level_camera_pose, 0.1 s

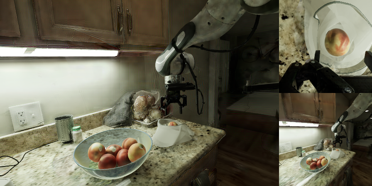R 171 263 783, 0 100 0, -100 -1 -8, 78. Camera 380, -1 17 99, 100 7 0
R543566446500600500400499492078

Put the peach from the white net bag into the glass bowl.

R542573447499600500400499492078
